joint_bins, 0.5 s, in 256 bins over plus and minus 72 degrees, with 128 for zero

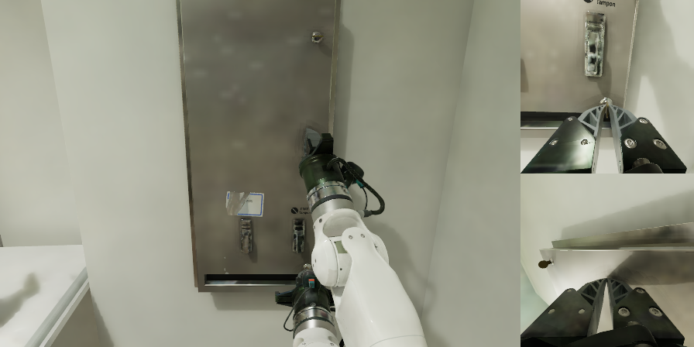R joints -13 -100 86 -38 91 -2 9, 806 -52 415, 83 14 55, 54 9 -84, 0. L joints 36 -108 -66 -45 -12 8 26, 791 -70 82, 100 -9 -1, -9 -99 7, 4. Camera 84 41 550, 96 0 -30, 0 -100 0

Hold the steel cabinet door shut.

122 130 127 100 127 128 102 0 140 132 130 105 129 138 129 61
